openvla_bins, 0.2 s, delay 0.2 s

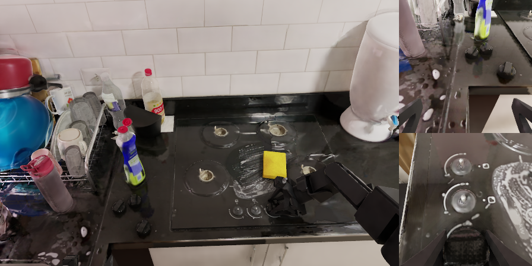R 232 231 952, -70 49 52, 4 -70 71, 42. L -279 329 775, -2 -40 91, 100 -4 0, 99. Camera 854, -3 -72 -69

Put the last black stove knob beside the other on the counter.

127 120 120 128 129 128 0 128 128 128 128 128 128 253
